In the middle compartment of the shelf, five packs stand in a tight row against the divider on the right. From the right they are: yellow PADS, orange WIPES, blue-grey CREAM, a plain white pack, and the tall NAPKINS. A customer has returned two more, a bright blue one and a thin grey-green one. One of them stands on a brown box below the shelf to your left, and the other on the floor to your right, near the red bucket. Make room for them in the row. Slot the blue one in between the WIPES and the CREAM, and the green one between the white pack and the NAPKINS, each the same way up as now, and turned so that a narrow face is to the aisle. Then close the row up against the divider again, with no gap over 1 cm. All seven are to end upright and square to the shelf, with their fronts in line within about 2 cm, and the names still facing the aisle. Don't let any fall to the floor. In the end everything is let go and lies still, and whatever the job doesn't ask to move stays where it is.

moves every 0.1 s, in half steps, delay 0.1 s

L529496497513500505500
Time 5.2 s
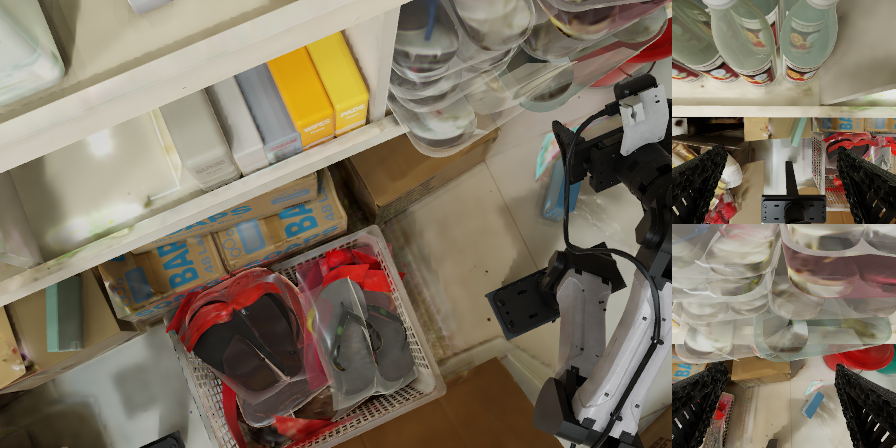C581 R585728325467556576592500539094 L388730260483589542592500539094

L558492491526498511500
L560486490528498511500
L564466496539494516500
L560462507544490518500
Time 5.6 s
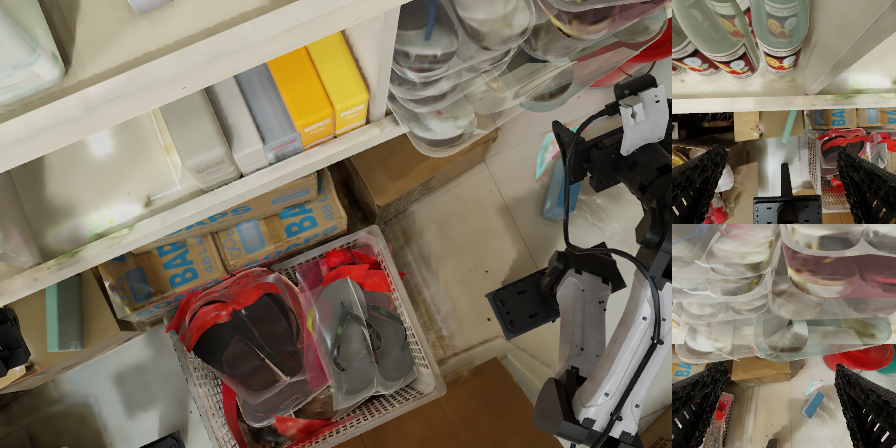C581 R585728325467556576592500539094 L398730258481584550593500536094

L549478513535490514500
L546474521530486510500
L543470533525480508500
L550476536521482506500
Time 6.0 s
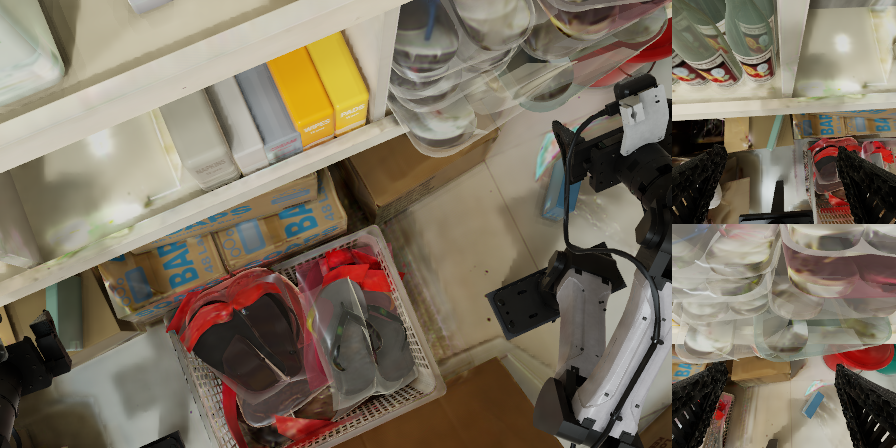C581 R585728325467556576592500539094 L413729260480576561595501530094

L547480538517480505500
L543480543516476504500
L550478548516478502500
L528472537518478503500
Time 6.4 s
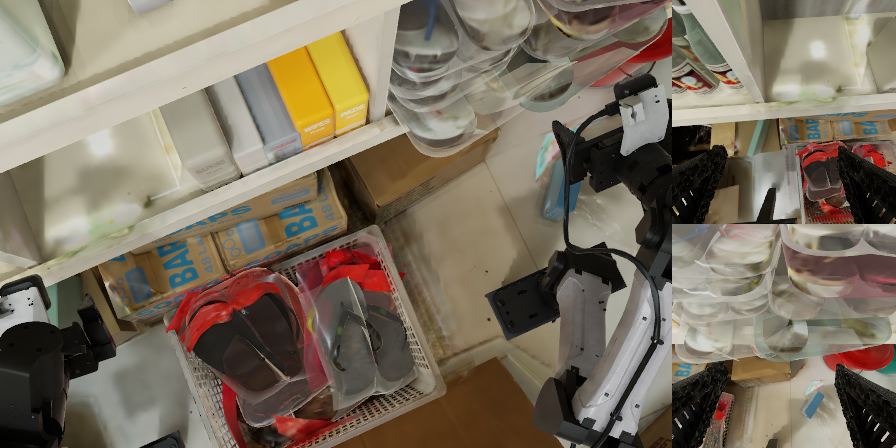C581 R585728325467556576592500539094 L423730265477575562595503531094

L529468535519478501500
L535460536522482500500
L555460546522486500500
L536470534517486500500
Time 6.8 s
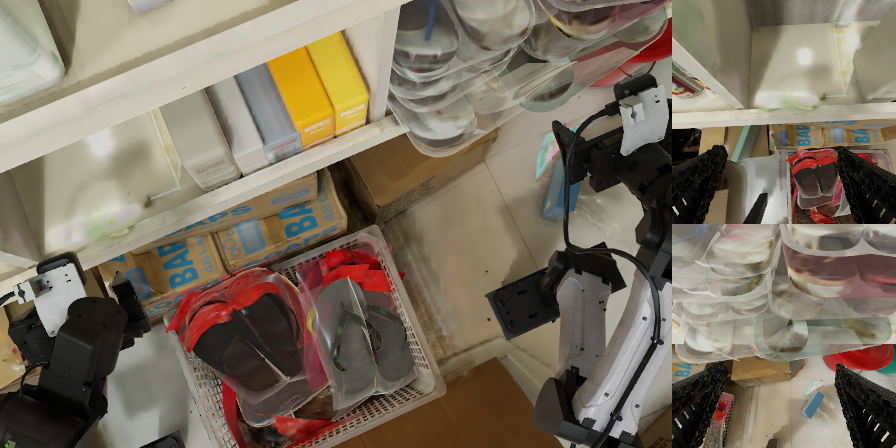C581 R585728325467556576592500539094 L432729271475573564594503534094

L536472534514486502500
L541468536517486500500
L559466546517490500500
L539476531512490503500
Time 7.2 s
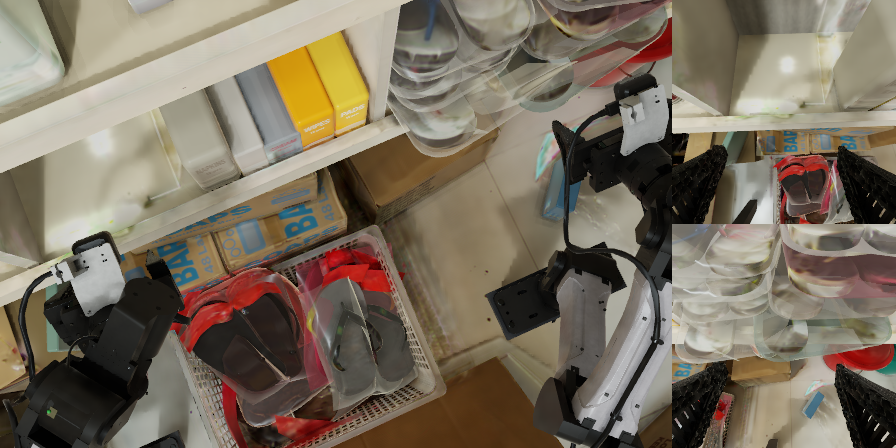C581 R585728325467556576592500539094 L442728278474571566594502535094

L537476532512488503500
L543472533514488503500
L558472539514490503500
L538480528511492505500
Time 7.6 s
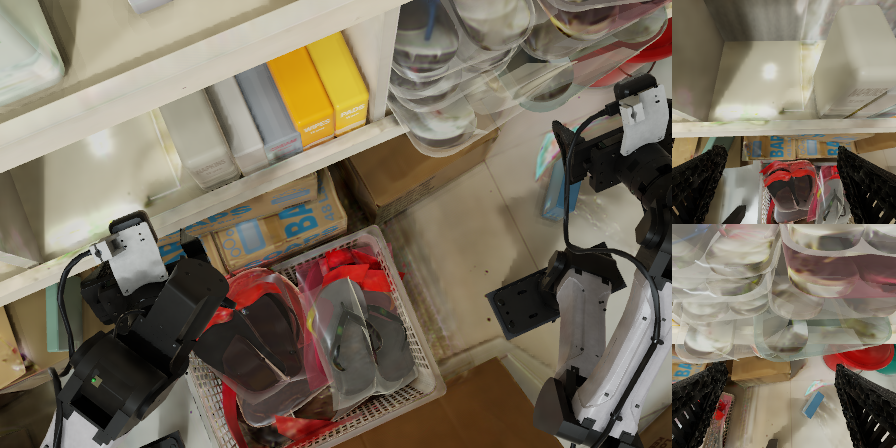C581 R585728325467556576592500539094 L453727285473568568593501536094

L534484527509490506500
L540478529510490506500
L554472537511492505500
L539484527508494507500
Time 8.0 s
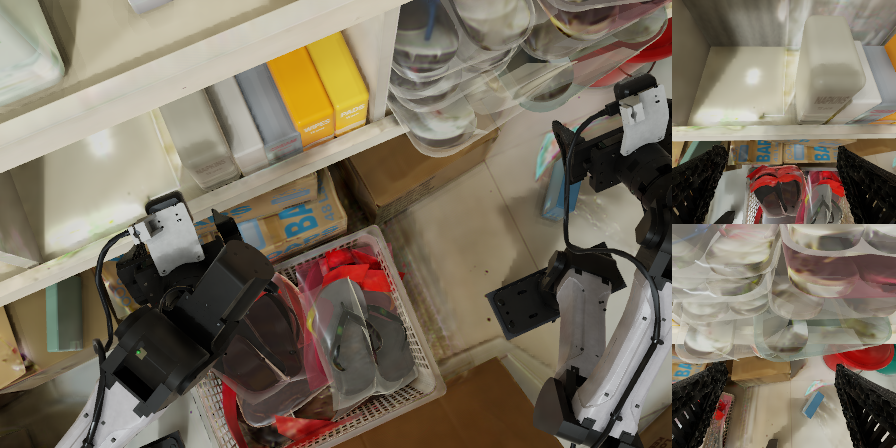C581 R585728325467556576592500539094 L462725290473567570593500537094

L525488519505492509500
L518484514505492509500
L521480517508494507500
L518486514506494507500
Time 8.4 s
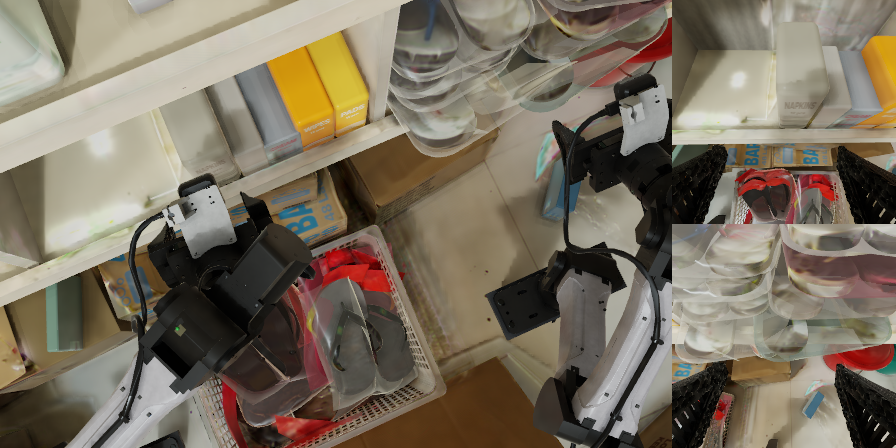C581 R585728325467556576592500539094 L468725294472566570593499537094

L511490509505494509500
L508488507505494509500
L504488506505494509500
L504488506505494509500
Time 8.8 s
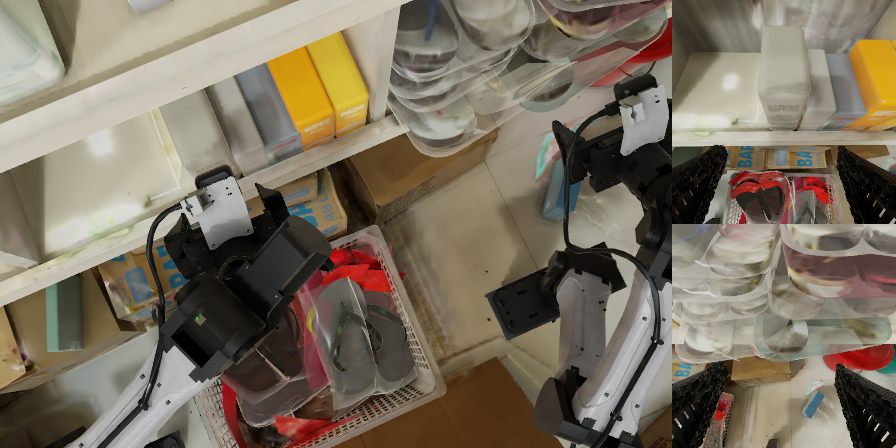C581 R585728325467556576592500539094 L472725296472565571593499538094

L504490506503494508500
L504490506503496508500
L499492502503496508500
L494492498503496508500
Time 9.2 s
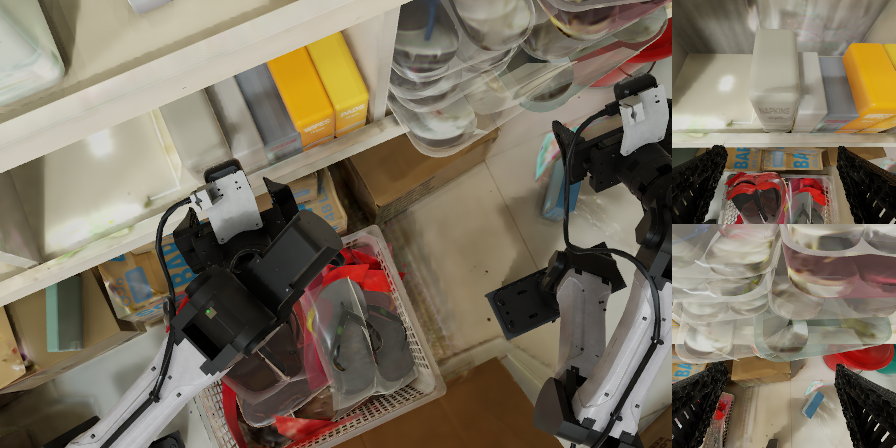C581 R585728325467556576592500539094 L474725297472565571593499538094

L493492497503496508500
L493492497503496508500
L492492499503496508500
L492492499503494508500
L494492500504496506500
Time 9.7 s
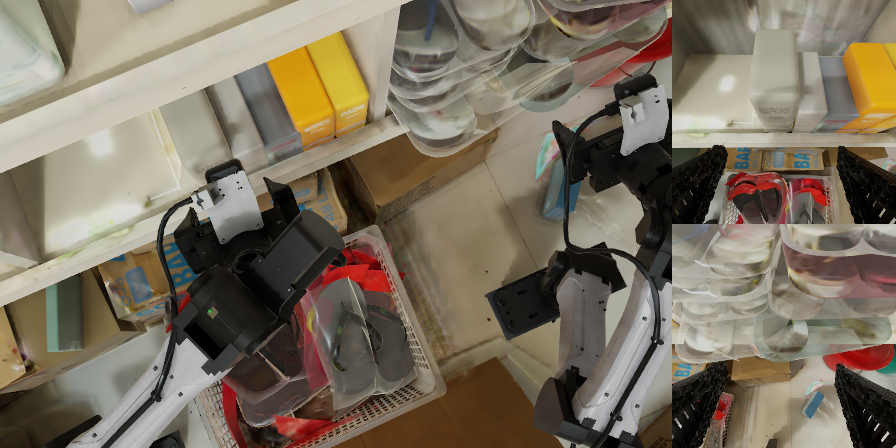C581 R585728325467556576592500539094 L473724297470564571592500539094

L494496498502496505500
L494500498
hold
hold
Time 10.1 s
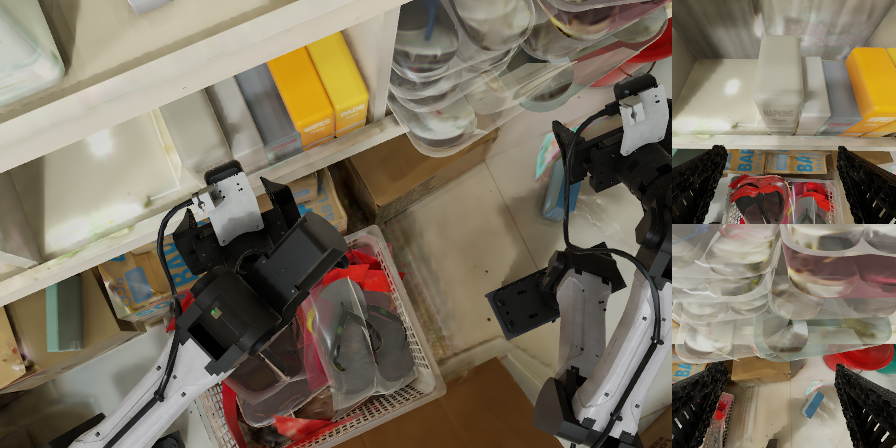C581 R585728325467556576592500539094 L472723297468562571592502540094

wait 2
L491510527
L481520553
L480526561501500498500
L477532568
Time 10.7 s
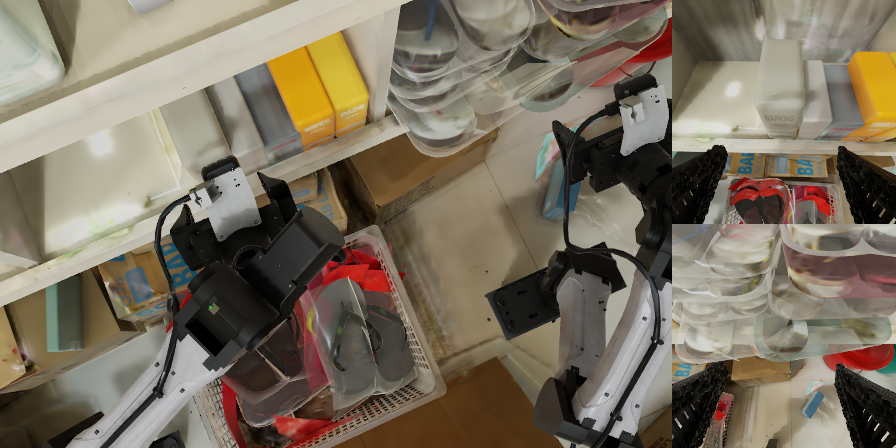C581 R585728325467556576592500539094 L469725302465561571590502543094

L486532561
L495530556497506497500
L499526545497506497500
L499524539497506497500
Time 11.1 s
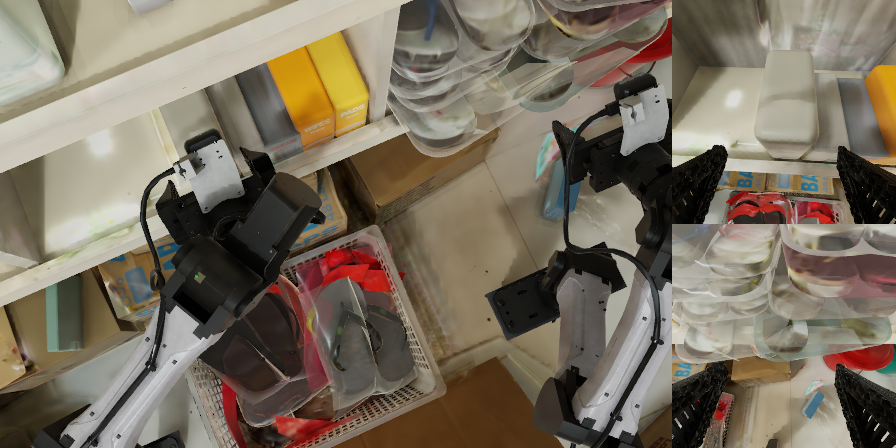C581 R585728325467556576592500539094 L466727308464561570590503544094

L499518534498508495500
L498516532500506496500
L497518529498506495500
L498518527498506495500
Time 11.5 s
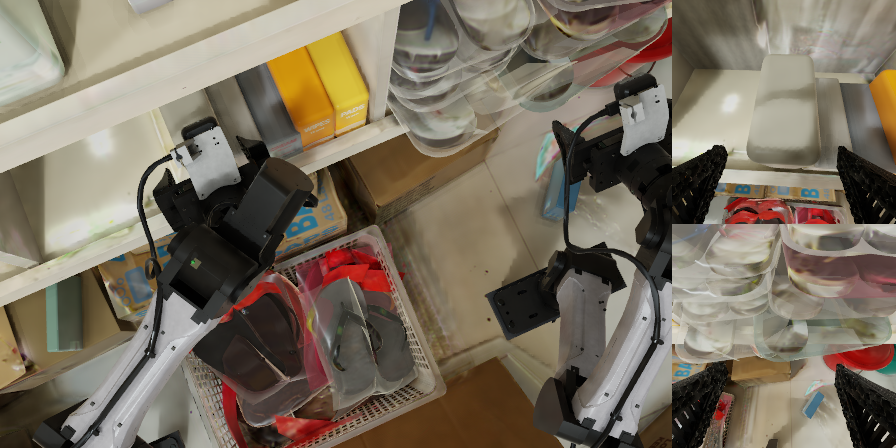C581 R585728325467556576592500539094 L464728311464561571590503543094

L499520528498506495500
L499522530497506497500
L501522524497506497500
L503520519497506497500
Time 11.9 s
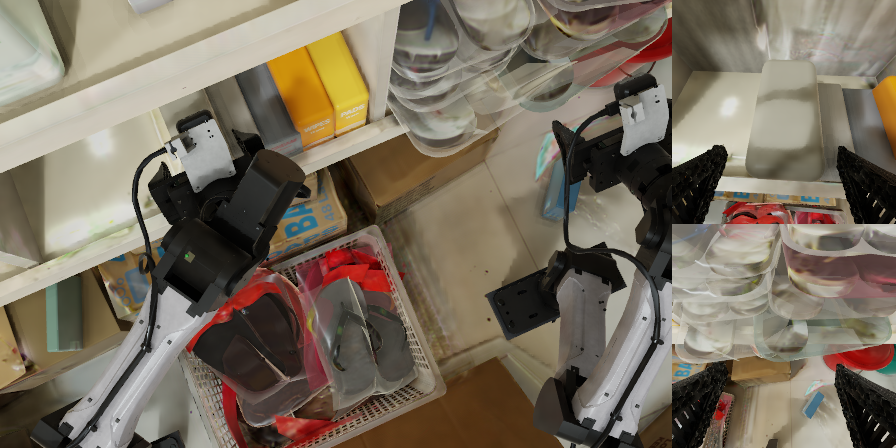C581 R585728325467556576592500539094 L463729313464561571590503543094

L505516515497506497500
L506514513497506497500
L506514513498506495500
L506514513498506495500
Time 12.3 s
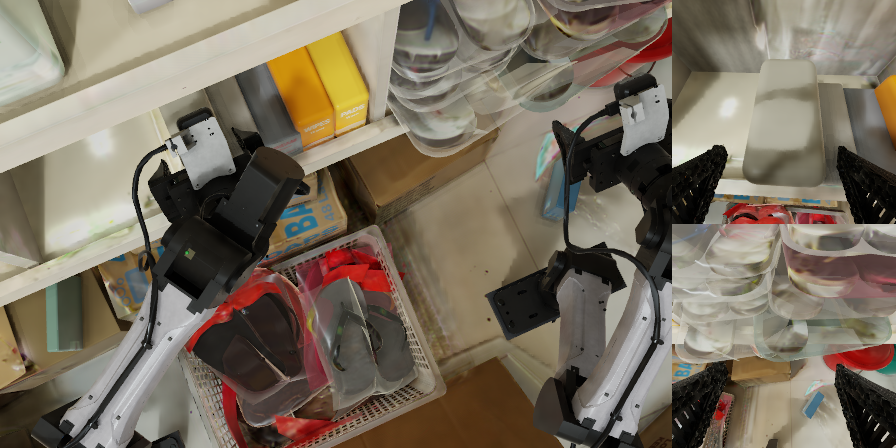C581 R585728325467556576592500539094 L463729314465562571591503542094

L504512510
L503506508
L503500503
hold
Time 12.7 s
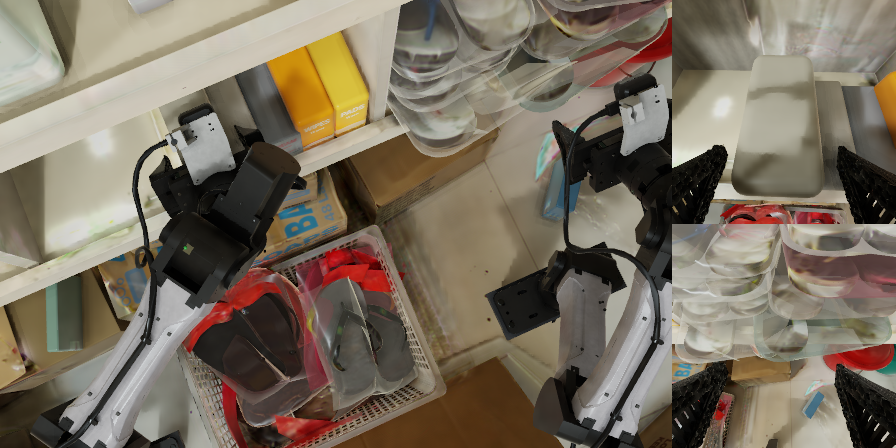C581 R585728325467556576592500539094 L464731315468563571592502540094

hold
L498496499
L498496499
L498496499
L496496498
L498496499
L498496499
L499496497
L499496497
L498496499
L499496497
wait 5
L498496499502500501460
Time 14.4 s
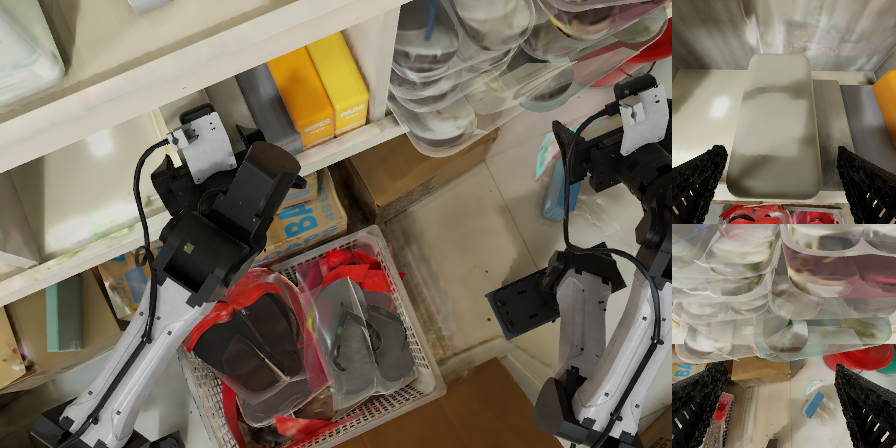C581 R585728325467556576592500539094 L464731315468563571592502540094

L498496499502500501460
L498498499500500500460
L501498498500500500460
L501498498500500500460
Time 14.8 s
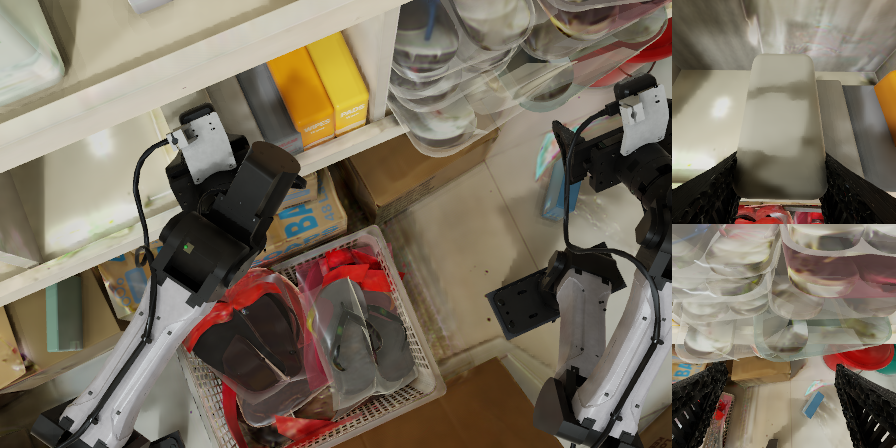C581 R585728325467556576592500539094 L464731315467563571591502540053

L501498498500500500460
L501498498500500500460
L501498498500500500460
L480496490
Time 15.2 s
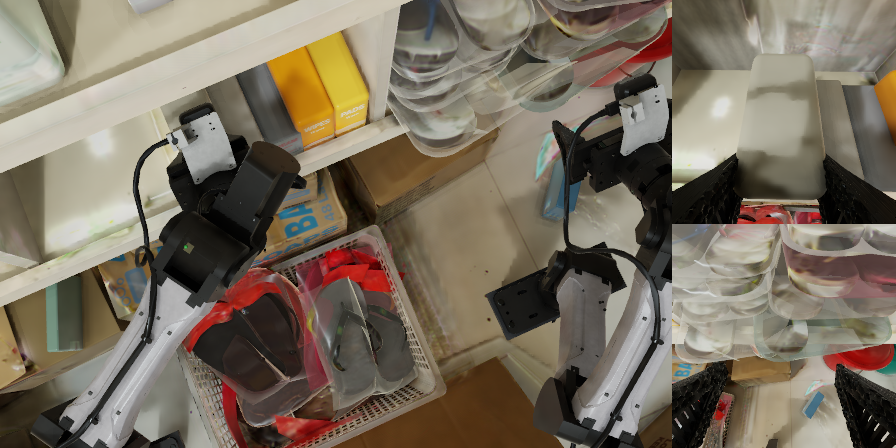C581 R585728325467556576592500539094 L464731315467563571591502540053

L460494482500502500490
L434496471
L411494464
L415492470
L418492473
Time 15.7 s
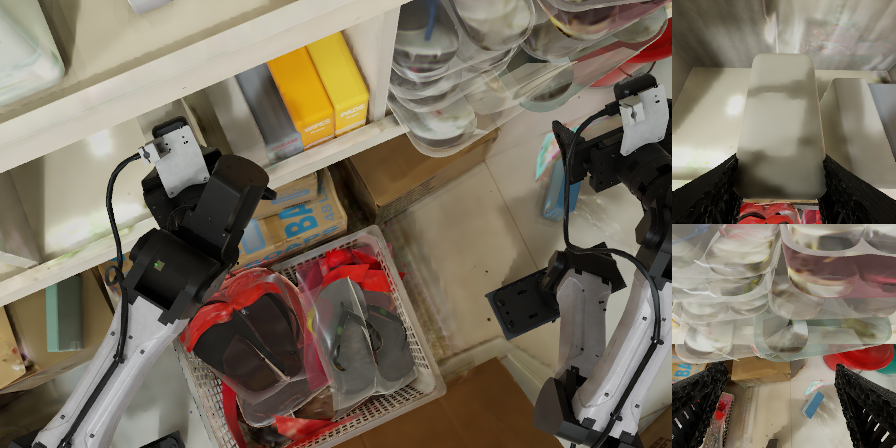C581 R585728325467556576592500539094 L452732310467564569591502541053

L424490474504506500490
L428490475504506500490
L427490473504506500490
L435488480504506502490
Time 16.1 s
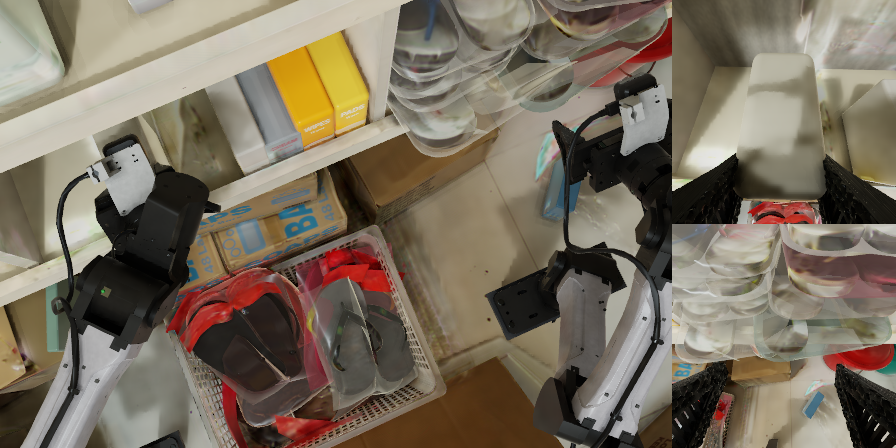C581 R585728325467556576592500539094 L438732304467565569591502541052

L448488485506506500490
L457488489506506500490
L468488494507506499490
L474490494507504499490
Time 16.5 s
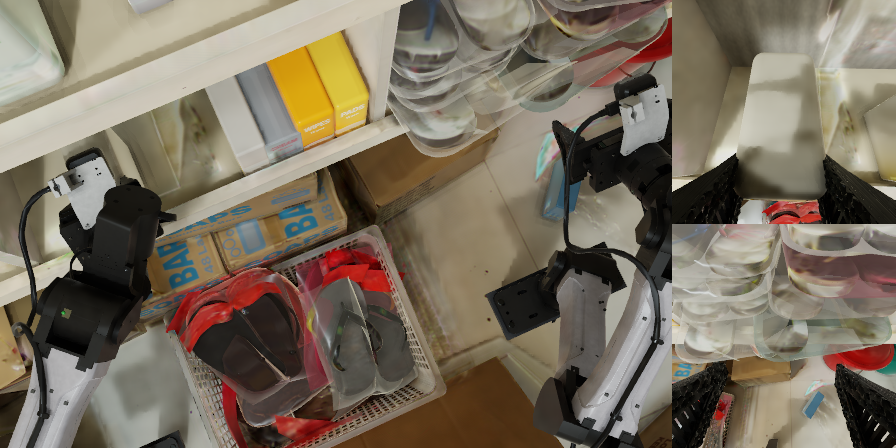C581 R585728325467556576592500539094 L431732301468565568591503541052

L478492495506504500490
L480492496508504501490
L479494498508504501490
L477494497506502500490
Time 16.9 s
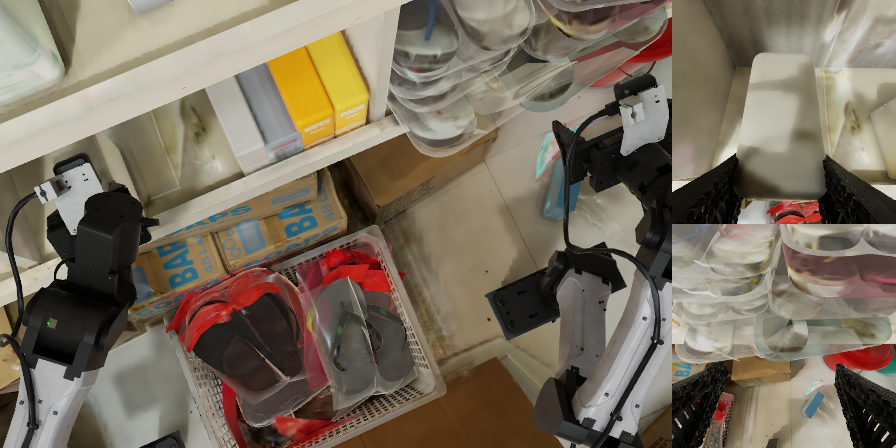C581 R585728325467556576592500539094 L429732300469565569592502540052

L477494497506502500490
L479494498
L486494498506502500490
L489494500
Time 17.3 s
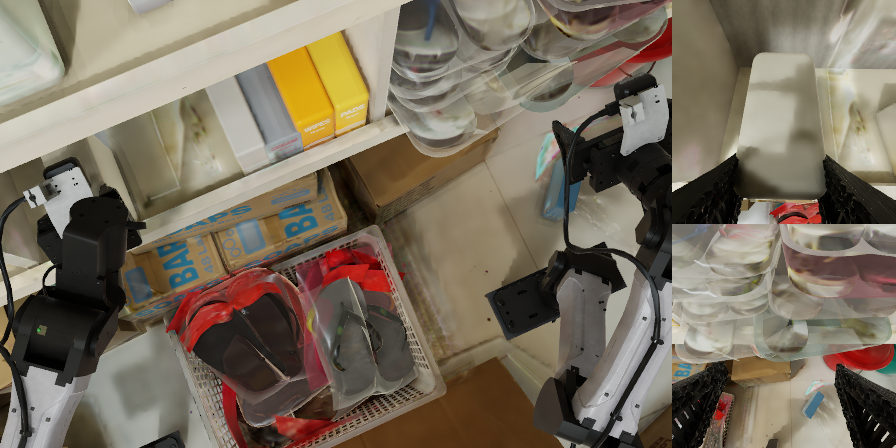C581 R585728325467556576592500539094 L427732299469565569592502540052

L493494501
L495494502
L495494502
L495494502
L495494502
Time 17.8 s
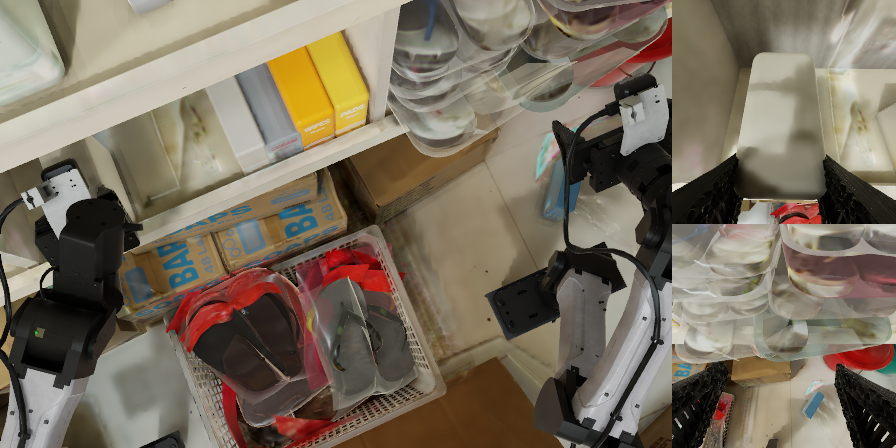C581 R585728325467556576592500539094 L426732299469564570592502539052

L497494503
L498494504
L500494504
L501494503
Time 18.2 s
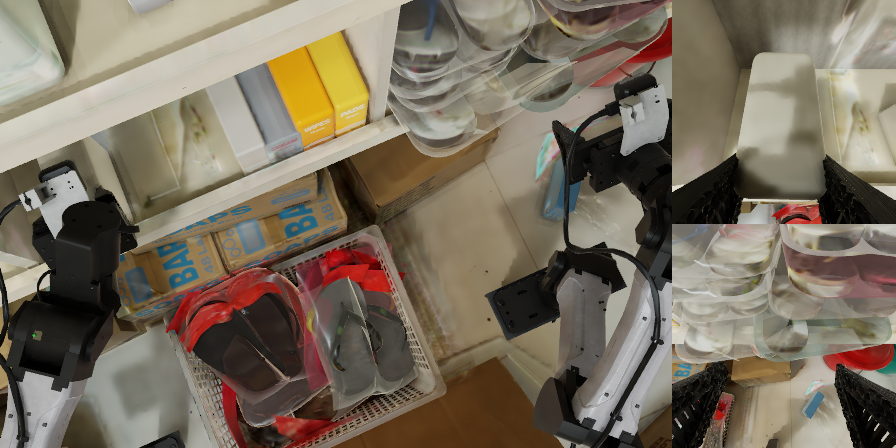C581 R585728325467556576592500539094 L426732299469564570592502539052

L501494503
L501494503
L501494503
L501494503
L501494503
L501494503
L501494503
L501494503
L501494503
L501494503
L501494503
L501494503
L501494503
L501494503
L501496503502500501535
L499496502502500501535
L500496500500500500529
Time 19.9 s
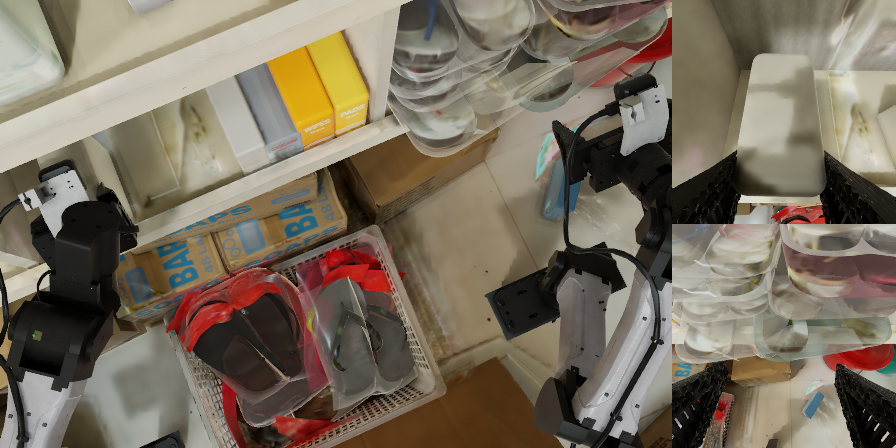C581 R585728325467556576592500539094 L426730300469561573592500539085

L499510493493500501500
L499518491490500503500
L499518493490500503500
L499518493490500503500
L499518493490500503500
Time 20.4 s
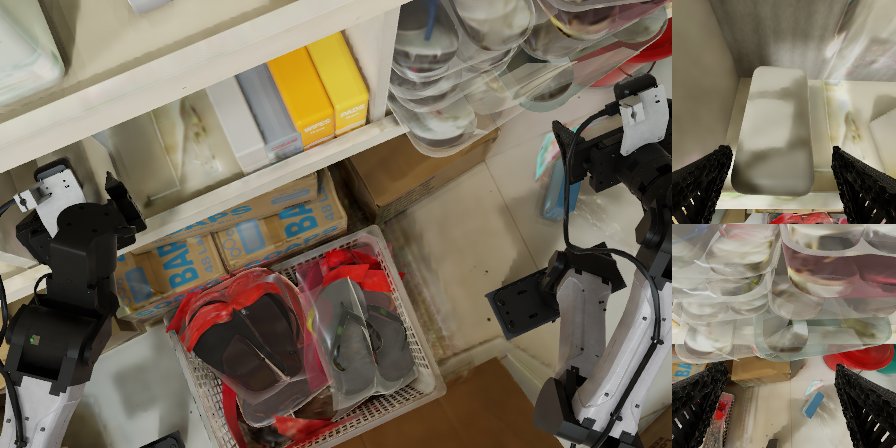C581 R585728325467556576592500539094 L426729300469561573592499539086

L500516494490500503500
L505500476493500501500
L509486461
L515474441
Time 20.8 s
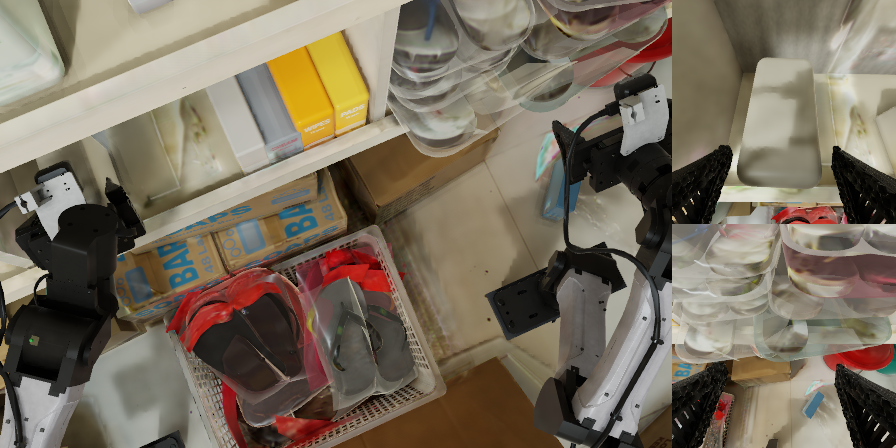C581 R585728325467556576592500539094 L425730298468563571592502539086

L521460427
L536450428505500498495
L549450438507498499495
L563472472508498501482
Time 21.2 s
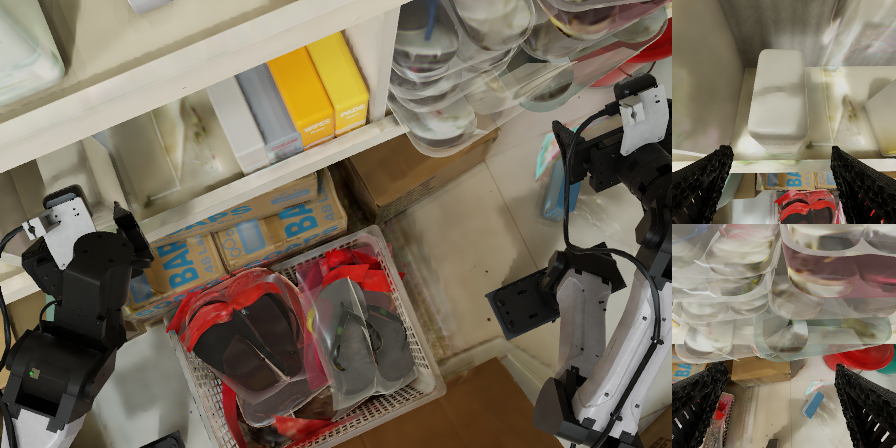C581 R585728325467556576592500539094 L434722288471561574593501536078

L567492499507498503484
L559508520507496505492
L564514533507496505484
L572508536511498505484
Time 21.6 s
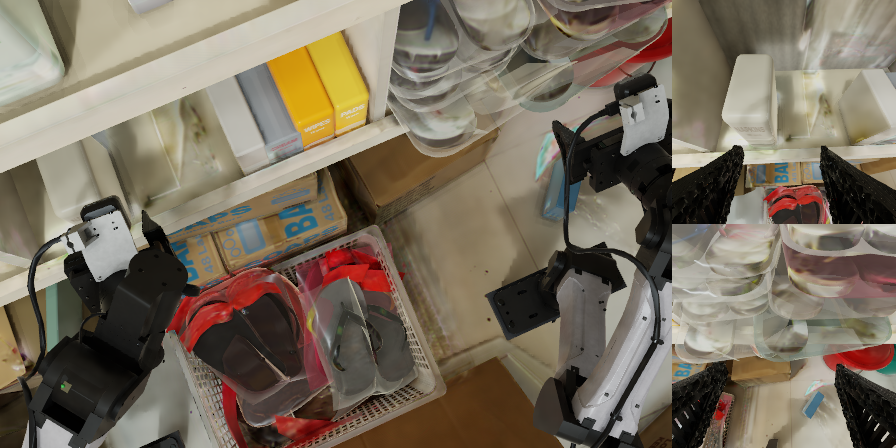C581 R585728325467556576592500539094 L443722289471559575594503534059

L572498536514500502491
L575496543515500500490
L576498552516500498490
L577500555516502498495
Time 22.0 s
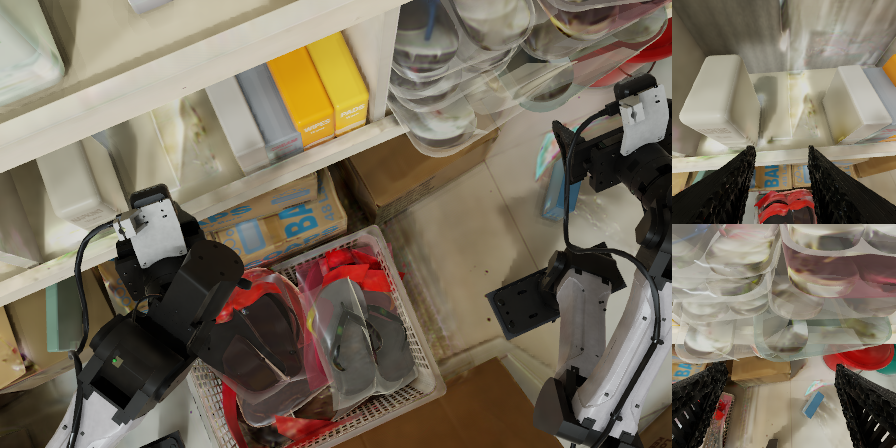C581 R585728325467556576592500539094 L456723295471555578595505532042

L581506555516504498490
L583506555516504498490
L583502555516504498494
L585504556516506498490
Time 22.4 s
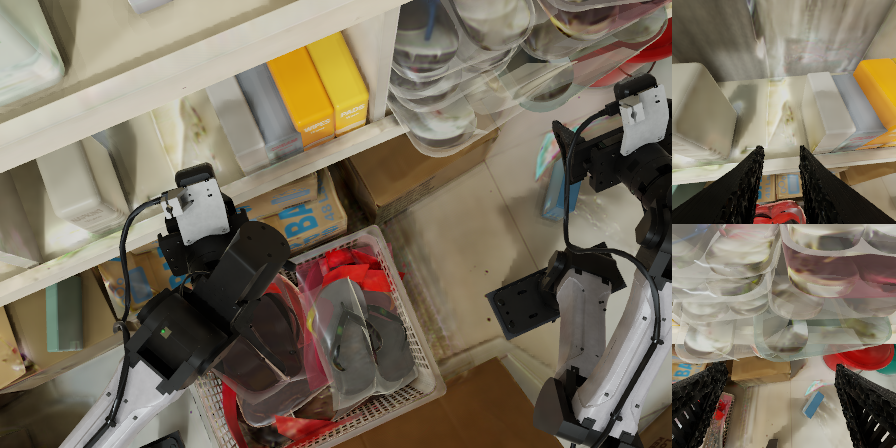C581 R585728325467556576592500539094 L466724302473552581596504529032

L586506554515506500490
L584506554514506502495
L588506555514508502490
L588508553514508503490
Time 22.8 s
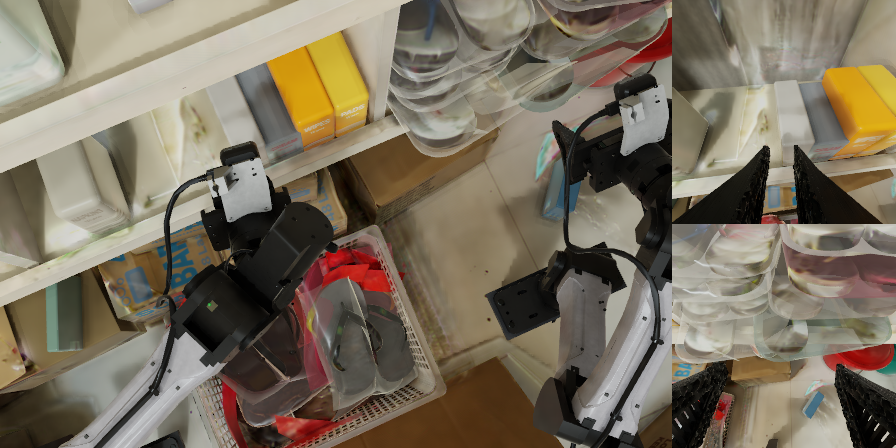C581 R585728325467556576592500539094 L478726309476547585596502527019

L585508552512508503494
L558514547510506502500
L529522546506504500500
L508528544
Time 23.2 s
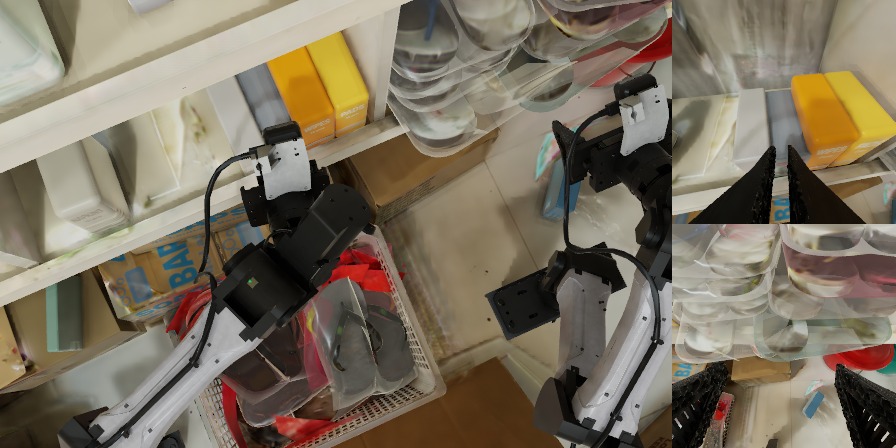C581 R585728325467556576592500539094 L487727316478543587597502523013

L503534546
L502552542
L508568533
L517578522496506505500
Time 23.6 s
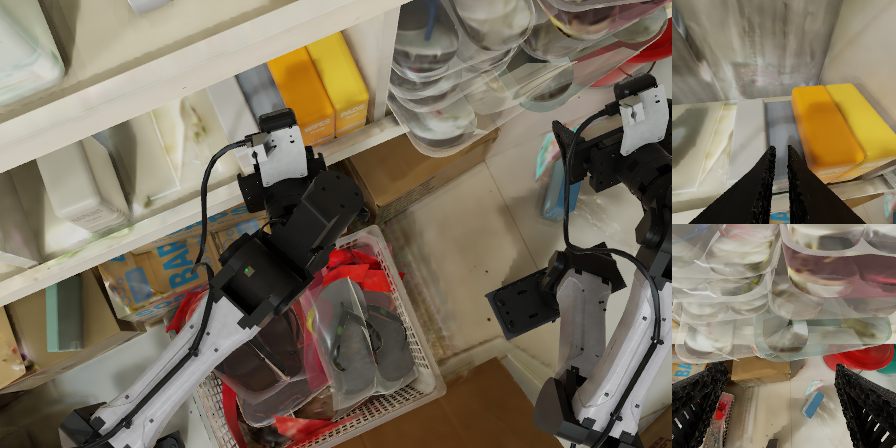C581 R585728325467556576592500539094 L485728320477541588597501525013

L521578517497506503500
L517560516497506501540
L516544513498504499540
L514534512498504499531
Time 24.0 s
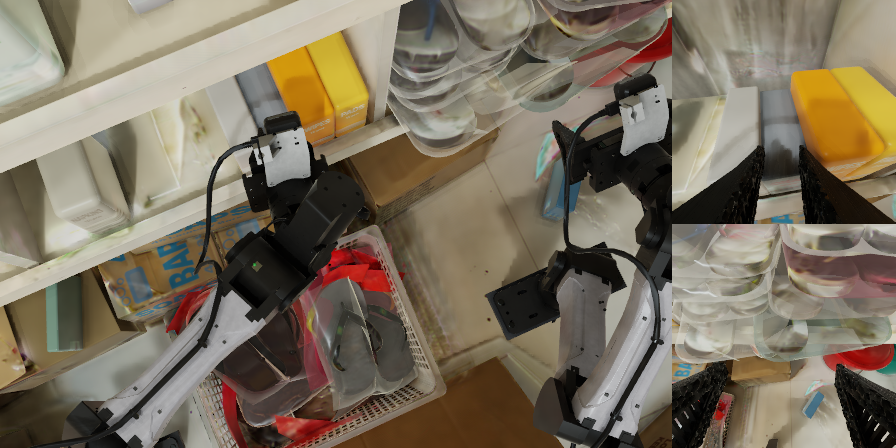C581 R585728325467556576592500539094 L486732321477540589597501525055

L511538509496504500510
L511538509495504502505
L511538509495504502500
L511534509495504502500
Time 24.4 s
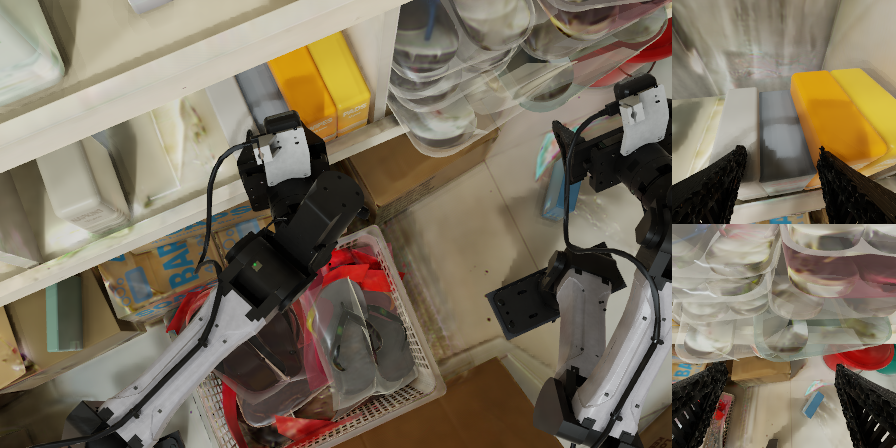C581 R585728325467556576592500539094 L486733322477540589597501524062

L512532507495504502500
L509532506493504501500
L507532503493504501500
L506538500493504501500
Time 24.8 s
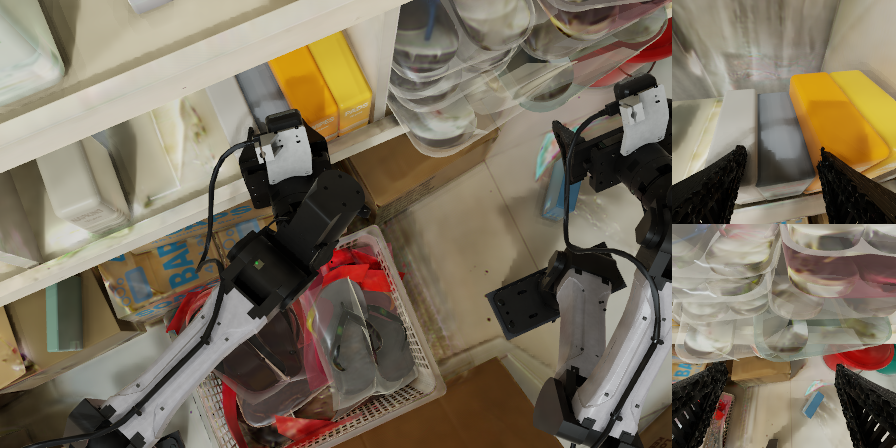C581 R585728325467556576592500539094 L486733322477539589597500525062

L506546500493504501500
L502554501490502503500
L503558499488500502500
L501558498487502501500
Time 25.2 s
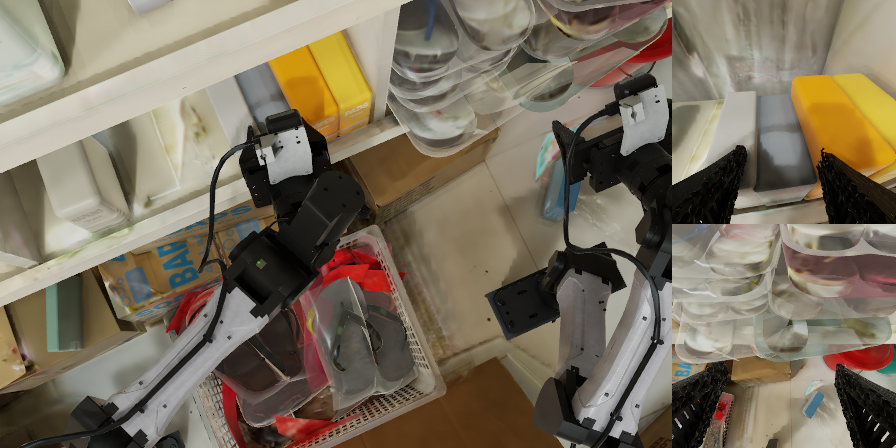C581 R585728325467556576592500539094 L486734323475535590596500527062

L498560499484498502500
L493564501484496502500
L490566503484492502500
L488568504482490501500
